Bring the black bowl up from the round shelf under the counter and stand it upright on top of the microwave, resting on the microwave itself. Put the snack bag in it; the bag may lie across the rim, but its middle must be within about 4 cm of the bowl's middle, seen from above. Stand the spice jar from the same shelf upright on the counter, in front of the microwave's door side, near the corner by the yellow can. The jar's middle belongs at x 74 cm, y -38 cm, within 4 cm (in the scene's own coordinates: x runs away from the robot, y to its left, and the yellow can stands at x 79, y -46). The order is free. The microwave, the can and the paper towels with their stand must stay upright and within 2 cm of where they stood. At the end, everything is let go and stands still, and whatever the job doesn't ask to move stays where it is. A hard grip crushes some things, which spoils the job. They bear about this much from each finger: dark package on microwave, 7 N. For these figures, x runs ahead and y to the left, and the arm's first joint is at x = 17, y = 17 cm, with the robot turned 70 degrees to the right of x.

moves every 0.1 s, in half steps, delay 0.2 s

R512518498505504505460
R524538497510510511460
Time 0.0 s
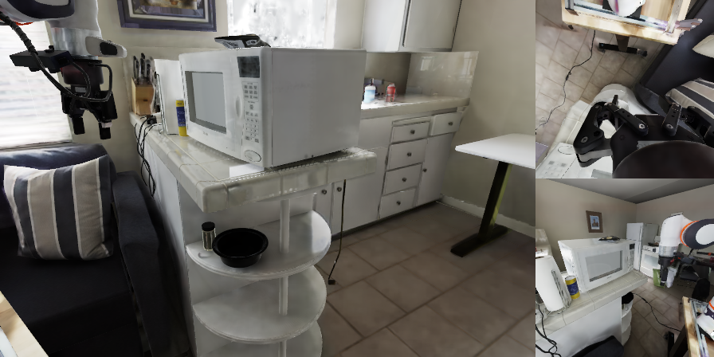C520 R401538419495600497412497547087e354443316

R538562495516516516461
R549578491521520521471
R551580489523520521480
R553582488524520523490
R551580491526520523500
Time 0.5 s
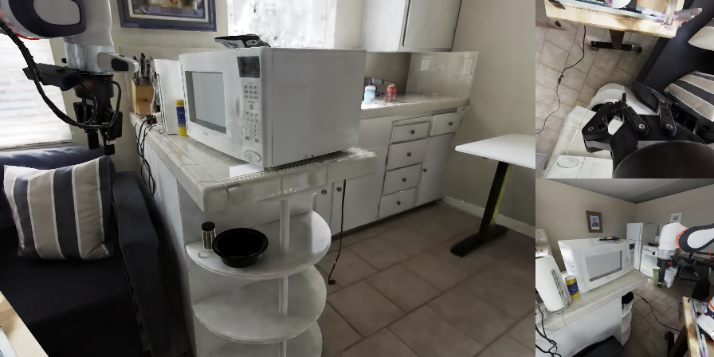C520 R406546418488599504416487553049e357442317

R551578493523520521500
R553580492523520521500
R555582492523520521500
R553580492523520519500
R553582492523520519500
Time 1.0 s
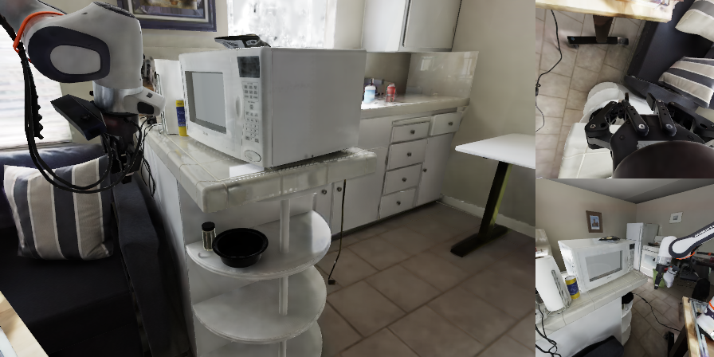C520 R415560417475594521428467561044e364440323

R554584494523520519500
R552580496521518517500
R558582496521518517500
R564584499519518517500
R564582499519518517500
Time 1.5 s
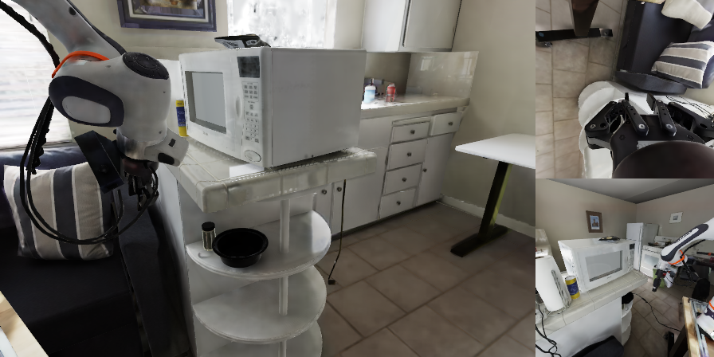C520 R423574414466585540443448564044e376440334

R565584501519516519500
R567584500521516519500
R567582500521516519500
R570584498521518519500
R575584499523518521500
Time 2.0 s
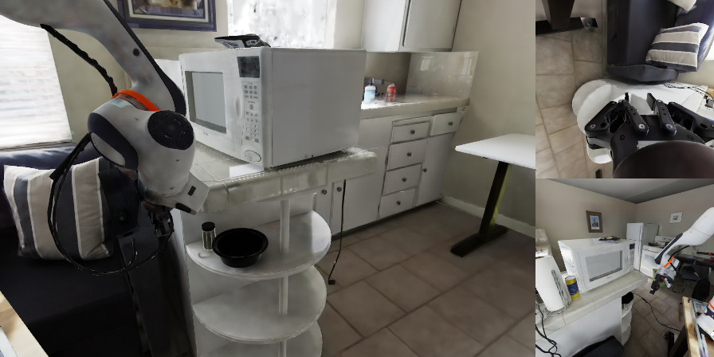C520 R432588413463575555459434563044e390444354

R573580500523518521500
R576580505525518521500
R576580509525520521500
R573578514525518521500
R575576517527520516500
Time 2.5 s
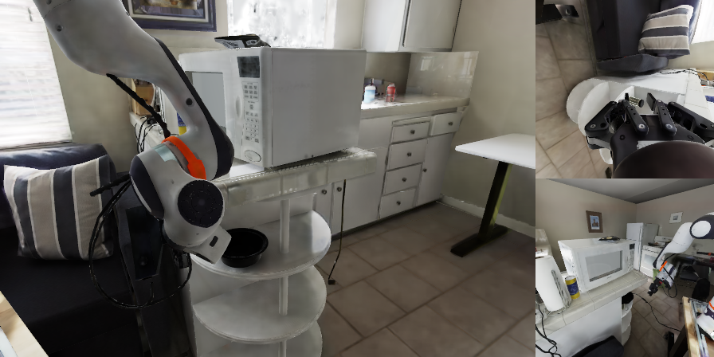C520 R444602412462562569477422558044e407458370

R580572521528522512500
R576564521525522508500
R578558525529524504500
R583552530530528500500
R577542529528526496500
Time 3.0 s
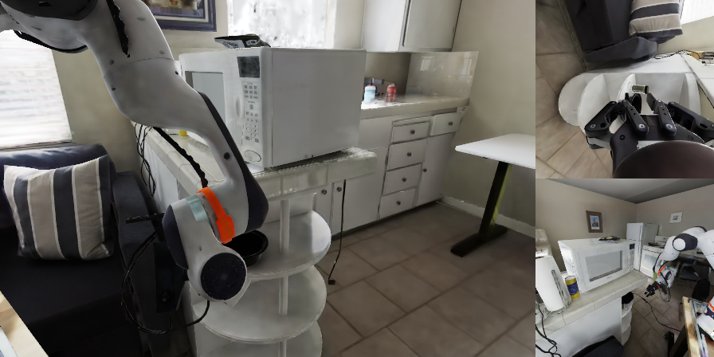C520 R456615414468549581493413549044e424475375

R573536528525526494500
R565526527523522495500
R558518526521520495500
R552514523520518495500
R543510520518516495500
